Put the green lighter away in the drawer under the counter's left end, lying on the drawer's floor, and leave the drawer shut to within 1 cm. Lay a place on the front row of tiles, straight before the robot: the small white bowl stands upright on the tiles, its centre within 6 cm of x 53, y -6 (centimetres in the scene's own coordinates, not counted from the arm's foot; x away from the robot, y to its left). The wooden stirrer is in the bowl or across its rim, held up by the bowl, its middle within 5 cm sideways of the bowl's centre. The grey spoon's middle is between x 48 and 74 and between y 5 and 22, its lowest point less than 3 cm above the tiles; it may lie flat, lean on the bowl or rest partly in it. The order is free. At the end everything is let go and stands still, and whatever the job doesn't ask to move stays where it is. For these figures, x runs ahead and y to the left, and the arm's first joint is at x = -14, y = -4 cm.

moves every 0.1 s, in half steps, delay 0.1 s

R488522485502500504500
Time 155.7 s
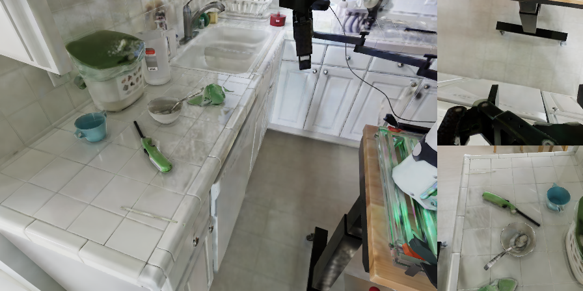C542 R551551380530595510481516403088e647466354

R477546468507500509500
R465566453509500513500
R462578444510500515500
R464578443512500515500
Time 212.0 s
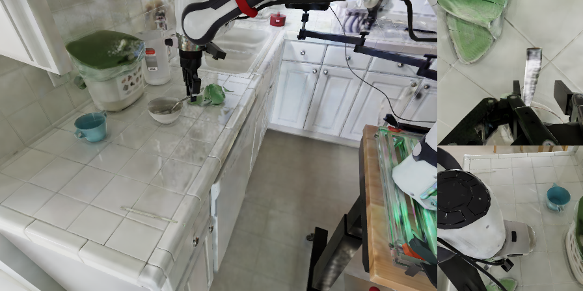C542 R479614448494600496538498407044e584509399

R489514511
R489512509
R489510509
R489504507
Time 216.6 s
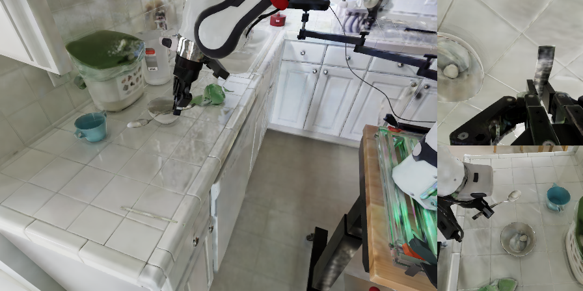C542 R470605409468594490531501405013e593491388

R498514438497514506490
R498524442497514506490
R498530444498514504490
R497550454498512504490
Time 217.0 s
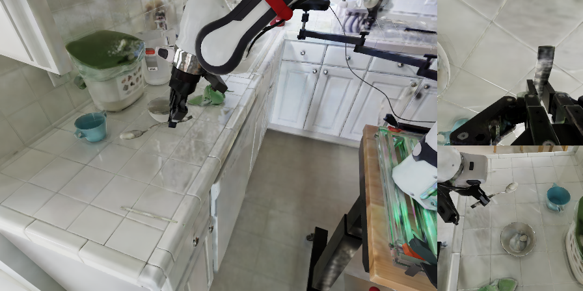C542 R468607396466593490528500404014e591491384

R497564466498510504490
R494568482498508504490
R492570497500508504490
R489564507500508502490
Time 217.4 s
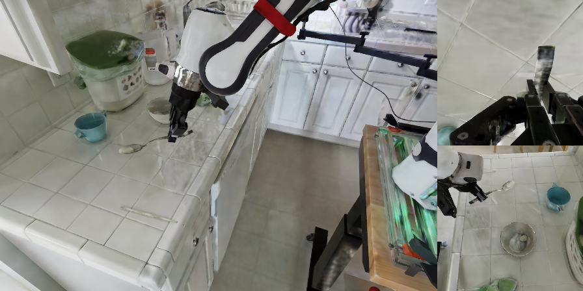C542 R469614388465593490526499403014e588492381

R489556511500506502490
R487546511500506504490
R483536514500506504490
R483528514500506504490
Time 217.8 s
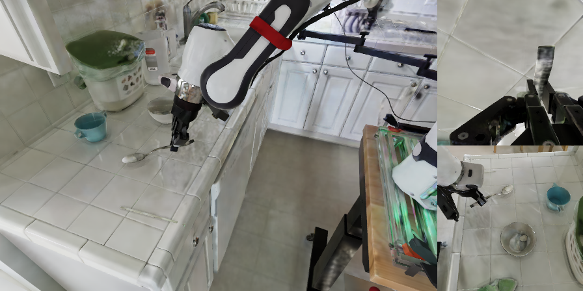C542 R469621387466593490526499403013e586496381

R483526516500506504490
R482526516500506504490
R482528516500506504490
R482530516500504504490
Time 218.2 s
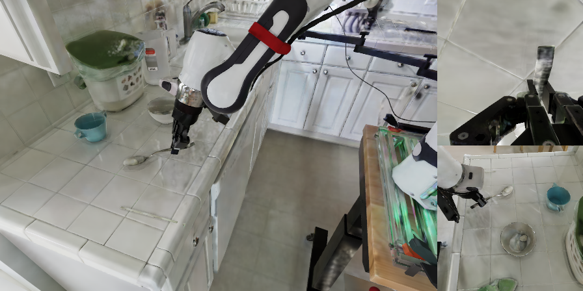C542 R469624387466593490525499403013e585497382

R482526516500504504490
R480520518500504504490
R480516518502504504490
R480512518502504504490
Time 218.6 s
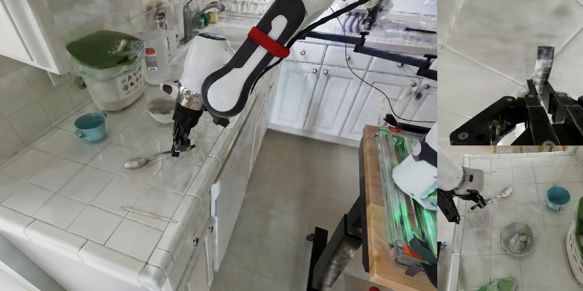C542 R470626387466593490525498403013e584498382

R480512518502504504490
R480512518502504504490
R483512516
R487510509
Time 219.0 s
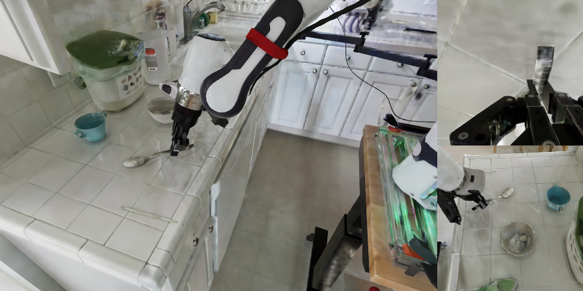C542 R468626388465593491525500403013e583499382

R492506503
hold
hold
R504498500
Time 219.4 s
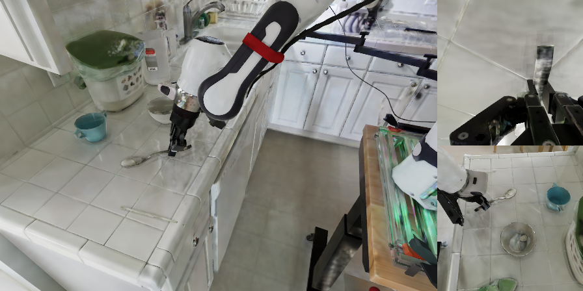C542 R466628389464593491523500403013e582501382

R506498499
R506498501
R506498501
R506498501
R506498499
R506498499
R506498499
R506498499
R506498499
R506498499
R506498499
R506498499
R506498499
R506498499500500500527
R506498499500500500527
R506498499500500500527
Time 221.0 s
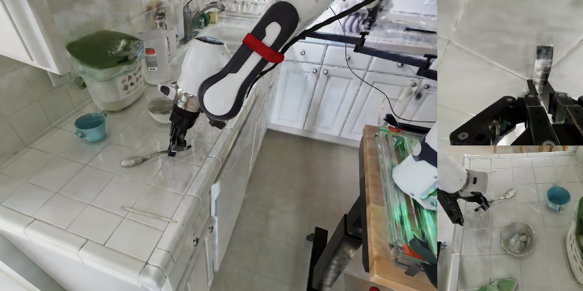C542 R466628389464593491523500403013e582501382

R504496500500500500517
R500494502500500500505
R500494502
hold
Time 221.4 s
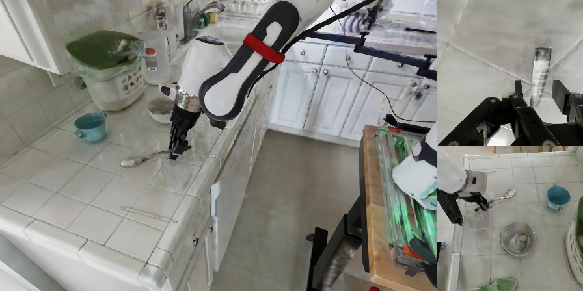C542 R467628389464593491523500403040e582500382

hold
hold
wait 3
R498462498
R498422498
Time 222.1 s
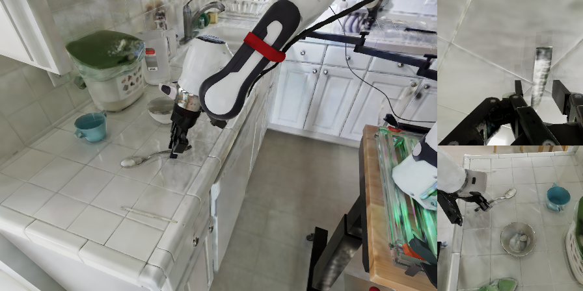C542 R467627389464593492523500403040e583499382

R494396517504502496500
R491386535509504491500
R488410562518506484500
R478440581528508479500
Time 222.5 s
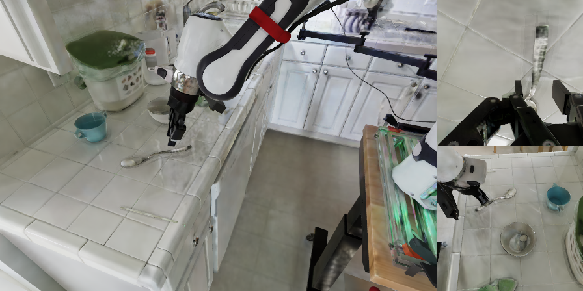C542 R468614392467594494523501403040e587494380

R467470572526508479500
R455486571528508479500
R449496569528506481500
R443502570526506481500
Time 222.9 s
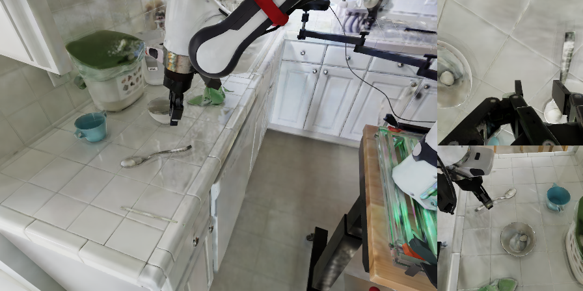C542 R469605404479597508519512402040e587492376

R445512552519502488500
R444514544517502490500
R447514537515500492500
R451512535515500492500
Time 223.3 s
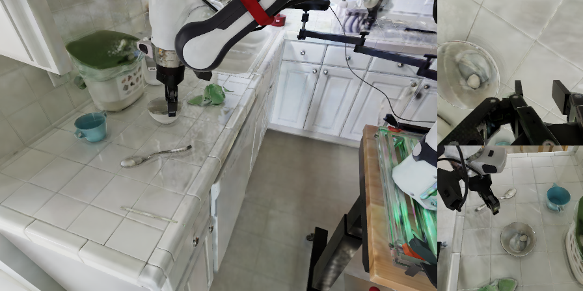C542 R467603413487598517517519403040e583496375

R453510529515500492500
R454510525513500493500
R456510519512500495500
R457512516512500495500
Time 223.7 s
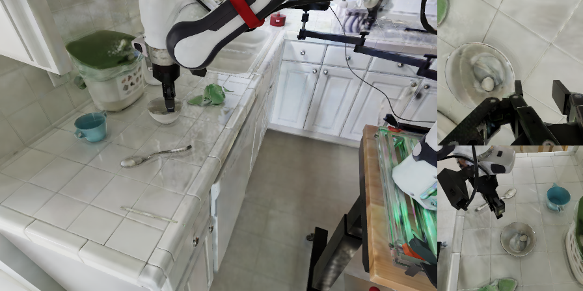C542 R465602418492597522517523404040e580500375

R457512516512498497500
R459512516512498497500
R461514510510498497500
R462516504508498499500
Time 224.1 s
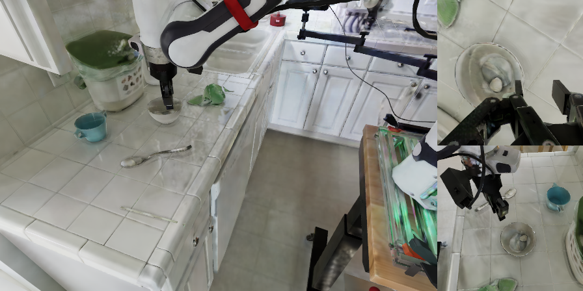C542 R464602421495597525516526405040e579502375

R464516500506496499500
R466516497506496501500
R468516497506496499500
R467516495506496501500
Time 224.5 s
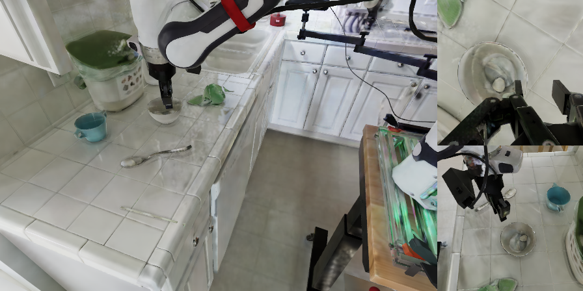C542 R464602422496596526516527405040e578504375

R469514495
R472508499
R478498502
R484490506
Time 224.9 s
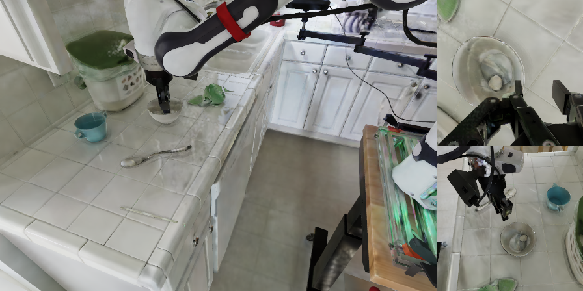C542 R461605420496596528518529406040e575507374

R495488507
R500490504
R504496500
R506498497
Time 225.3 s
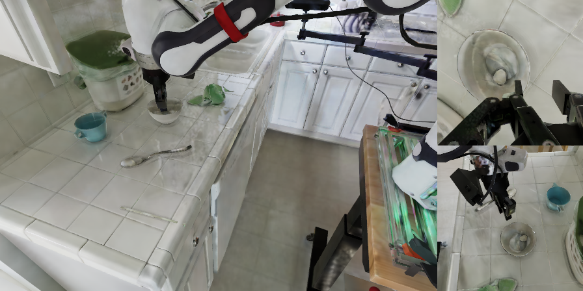C542 R459604421495595529517530406040e575508374

R506498497
R506498497
R506498497
R506498497
R506498497
R506498497
R506498495
R506500495
R506500495
R506500495
R504500496
R502500498
R500500498
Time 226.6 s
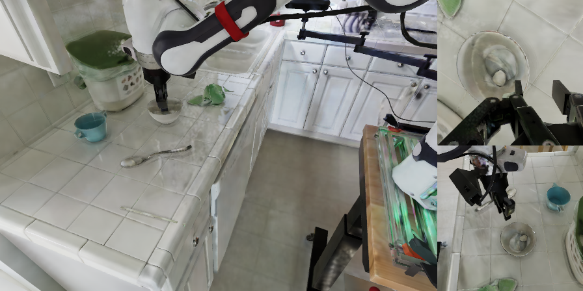C542 R460604421495596529517529406040e575508374

hold
hold
hold
R495528509
R492550517
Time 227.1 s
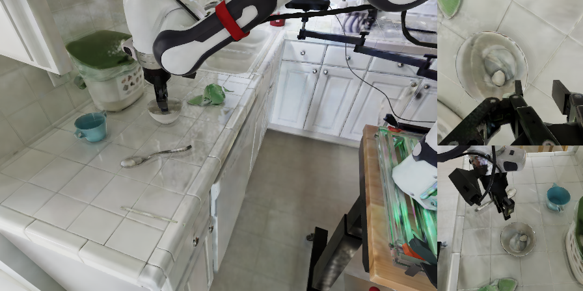C542 R460604421495596529517529406040e575507374

R492554517
R486562520
R482564520
R482556516
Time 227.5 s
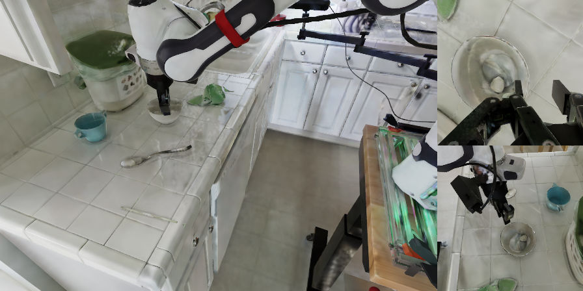C542 R461609422495596528517529406040e575509375

R480550516
R478542516
R475536515
R475526515
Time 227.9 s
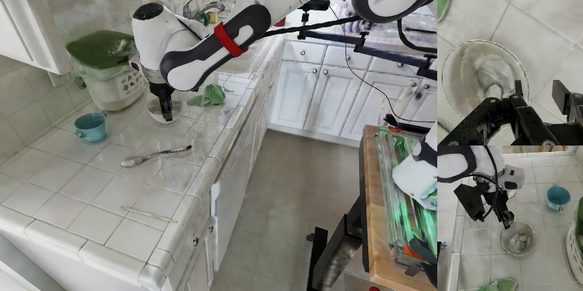C542 R462616424495596528517528406040e573512376

R473524515
R473524515
R473528515
R473530515
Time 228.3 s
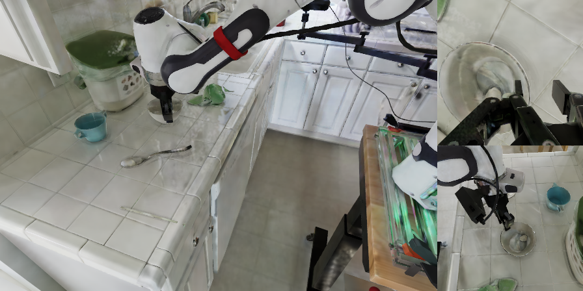C542 R462618425495596528517528406040e573513377

R473528515
R473524513
R473518513
R473514511
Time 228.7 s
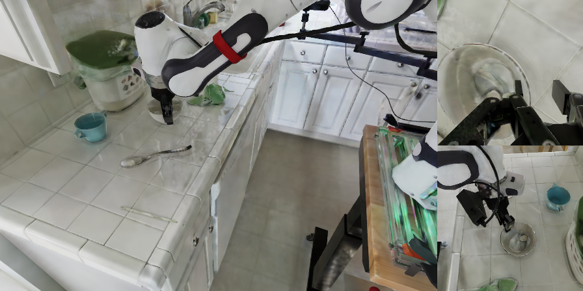C542 R461620425495596528517528406040e572514377

R473512511
R475512511
R475512511
R477510510
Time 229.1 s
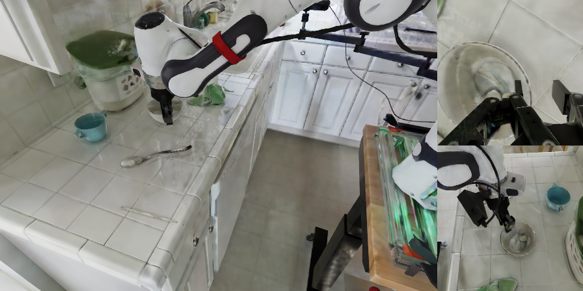C542 R461621425495596528517528406040e572515377

R477502508
R479490506
R482480504
R490478503
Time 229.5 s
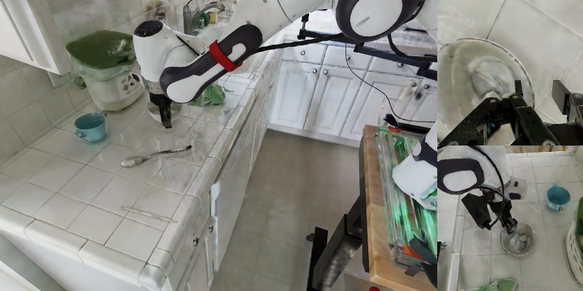C542 R459624426495596528517529406040e570519378

R498482500
R504492500
R506498497
R508500497
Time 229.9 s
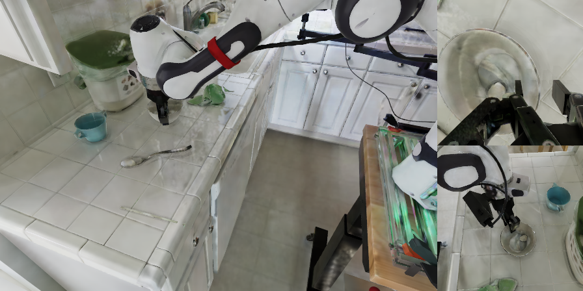C542 R457622427494596529517529406040e570520378

R508500497
R508500497
R508500497
R508500497
R508500497
R506498497
R504496498
R502494498
R502494498
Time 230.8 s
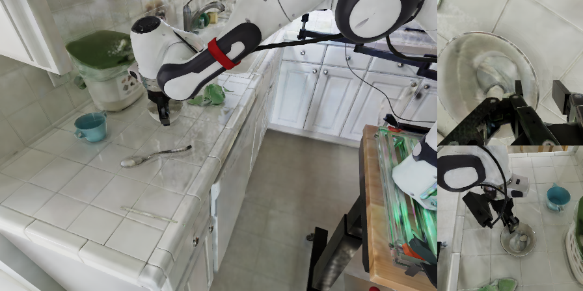C542 R458622427495596529517529406040e570520378

R502496498
hold
hold
hold
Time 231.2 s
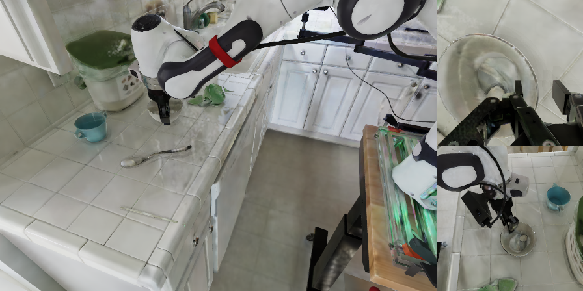C542 R459621427495596529517529406040e571519378

R496502498
R496502500
hold
R498500502500500500460
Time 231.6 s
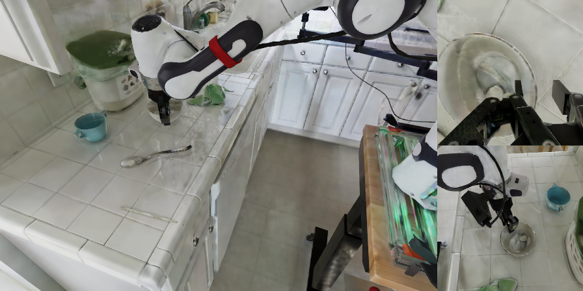C542 R459622426495596529518529406040e571518378

R498502502500500500460
R498502502500500500461
R498502502500500500477
R498500502500500500492
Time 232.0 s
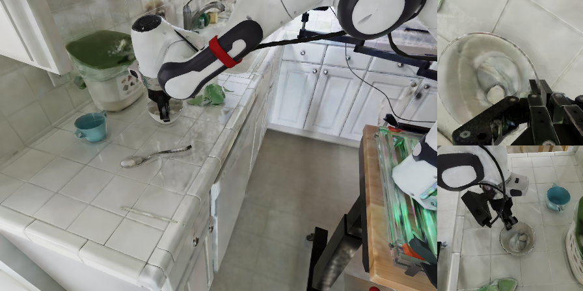C542 R458622426495596529518529406006e571518378

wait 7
R504476498
R512452495
R536446482
R565446467
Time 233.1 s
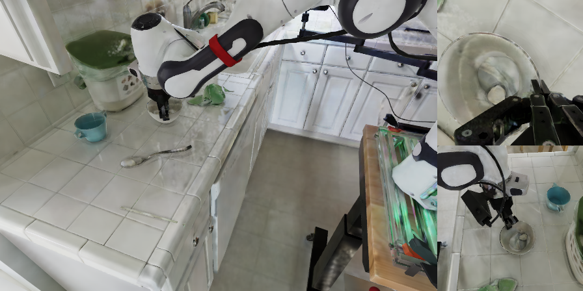C542 R458620426494596529517529406004e571517377

R571460465
R588474455
R597484450
R590492455
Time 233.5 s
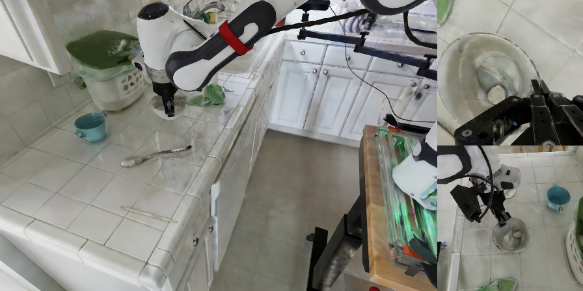C542 R465615423494596528519529406004e576508376

R598492452
R602490452
R592486459
R593486461
